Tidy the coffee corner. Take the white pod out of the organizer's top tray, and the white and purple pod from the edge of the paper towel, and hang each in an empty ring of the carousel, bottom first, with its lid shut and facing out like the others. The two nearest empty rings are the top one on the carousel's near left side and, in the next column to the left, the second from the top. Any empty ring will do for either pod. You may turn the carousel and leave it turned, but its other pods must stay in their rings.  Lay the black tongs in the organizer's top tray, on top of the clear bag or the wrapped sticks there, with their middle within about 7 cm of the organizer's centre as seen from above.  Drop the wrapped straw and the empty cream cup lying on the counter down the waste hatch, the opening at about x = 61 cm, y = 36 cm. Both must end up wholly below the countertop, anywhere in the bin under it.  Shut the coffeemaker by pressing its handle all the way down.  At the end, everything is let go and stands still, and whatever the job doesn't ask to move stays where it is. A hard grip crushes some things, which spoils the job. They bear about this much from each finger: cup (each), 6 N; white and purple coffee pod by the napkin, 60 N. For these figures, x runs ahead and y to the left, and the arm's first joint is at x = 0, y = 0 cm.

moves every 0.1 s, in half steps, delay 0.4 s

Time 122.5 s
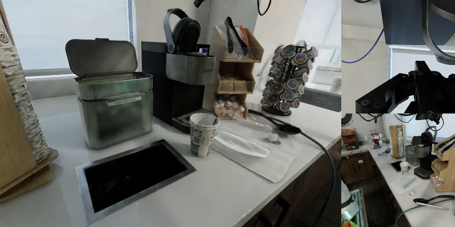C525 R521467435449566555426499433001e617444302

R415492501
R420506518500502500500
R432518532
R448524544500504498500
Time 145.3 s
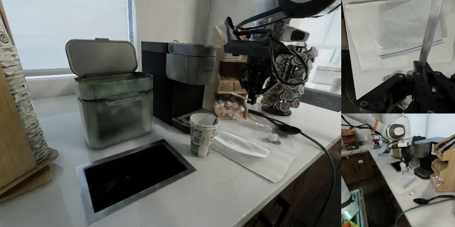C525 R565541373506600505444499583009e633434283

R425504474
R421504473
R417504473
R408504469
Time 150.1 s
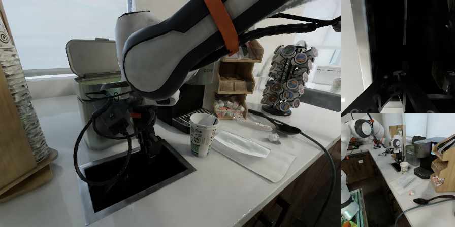C525 R489576347507600504446500584040e585463296

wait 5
R518456503
R533412507
R549370510
R565342508
R578340504498494498500
R587352502496492497500
R599390504496482497500
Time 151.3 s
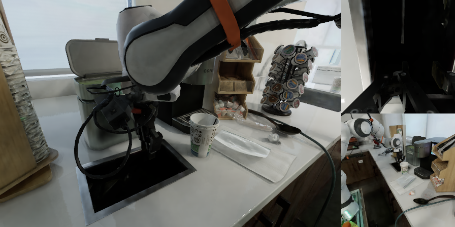C525 R490570349506600505447499585040e588460295

R606422507494474497500
R589458502494476497500
R592482505494470497500
R598494506494462497500
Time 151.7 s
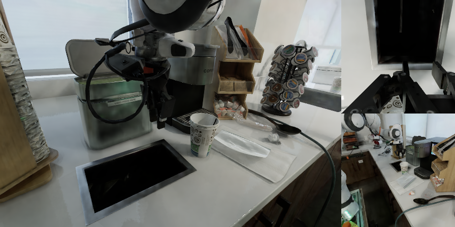C525 R498547352505600506444498583040e597451292

R585498503496466497500
R590496508496462501500
R593494511495458503500
R582494507497464504500
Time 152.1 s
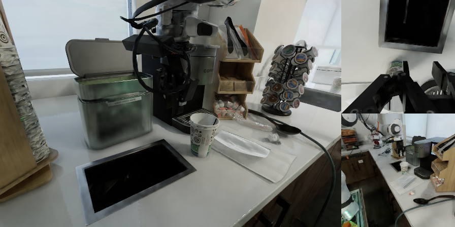C525 R509542354506600505433500575040e605445290

R589492510497462504500
R593492511497458504500
R580492507498462502500
R586492508497460504500
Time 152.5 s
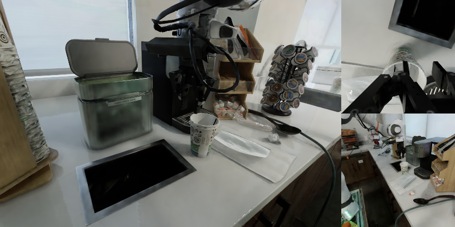C525 R522543358505600503420502560040e613441289

R589492510497458504500
R578492506497464504500
R584492509499462504500
R589492510499458504500
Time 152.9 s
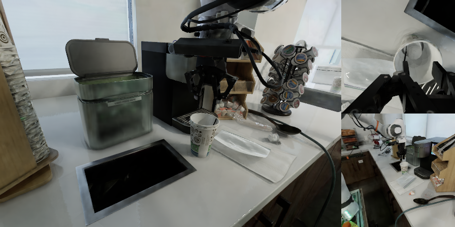C525 R532542360504600502411502546040e619438287

R576492508499462504500
R582494509497462504500
R587494512497458504500
R575496510500464502500
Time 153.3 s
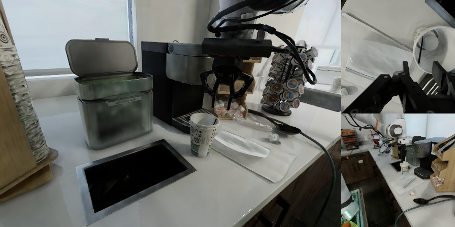C525 R543542363502600501404502529040e624436286

R579502515500468502500
R583510515500472502500
R577512514502474502500
R580522519502480502500
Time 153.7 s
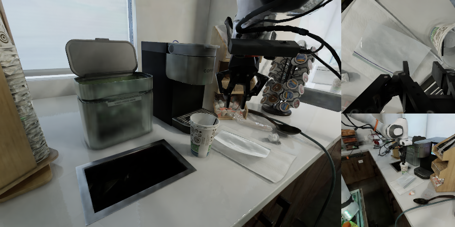C525 R555543366501600499401501511040e629435284

R580528521502484502500
R582532521502486502500
R581536523502490500500
R581540525502492500500
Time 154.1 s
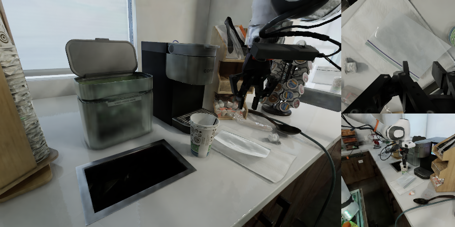C525 R566545370501600499400501500040e633435283

R581542527
R559532522
R559534524
R561538526
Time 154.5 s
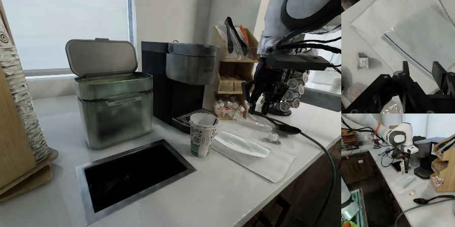C525 R577552374500600498400500496040e634434284

R564544531
R555538525
R549534524
R541528521
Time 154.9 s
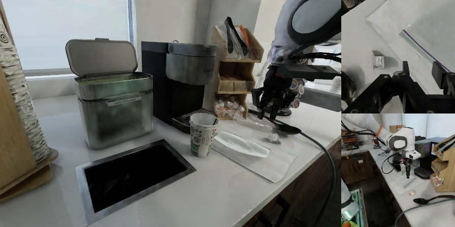C525 R587557377500600499400500496040e635435285

R537524520
R534522518
R528518515
R522516512
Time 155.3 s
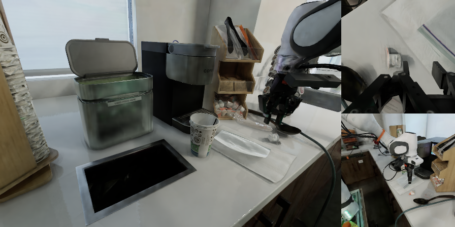C525 R595563381500600499400500496040e634435288

R520512511
R518512511
R518510511
R518510511
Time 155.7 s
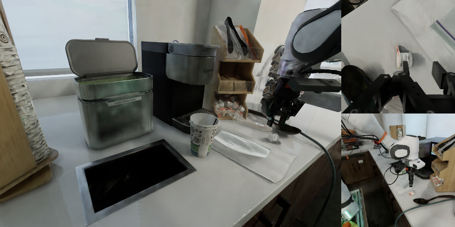C525 R600566382500600499400500496040e634436290

R515508508
R509506506
R505502505
R503500505
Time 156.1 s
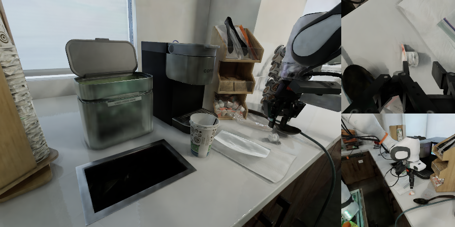C525 R602567384500600499400500496040e633436291

R503500505
R503500505
R504500503
hold
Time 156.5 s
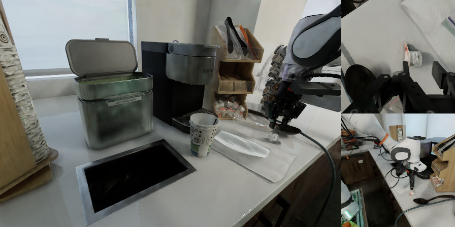C525 R603568384500600499400500496040e633437292

hold
hold
hold
hold
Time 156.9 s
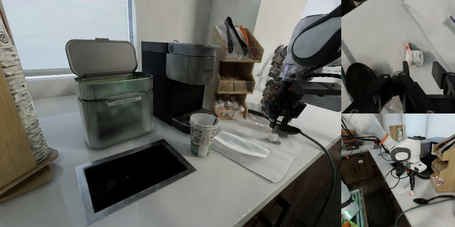C525 R603568384500600499400500494040e633437292

hold
hold
hold
R502522500
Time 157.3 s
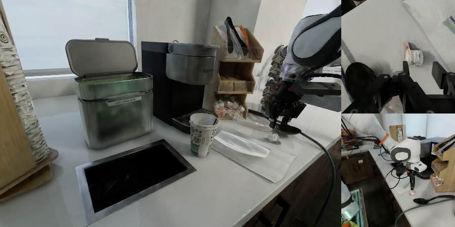C525 R603568384500600499400500494040e633437292

R502542500
R502550498
R500552498
R498546500
R498536502
R498528502
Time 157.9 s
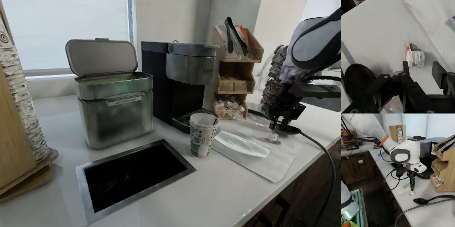C525 R604572384500600500400500494040e632437293

R498522502
R496516501
R496516501
R496516501
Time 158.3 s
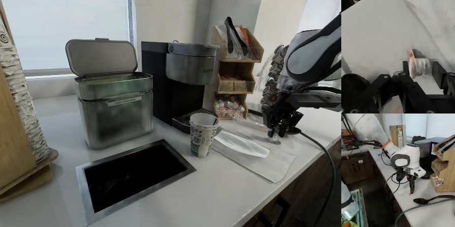C525 R604578384501600500400501494040e629439297

R496518501
R496512501
R498508500
R498502502
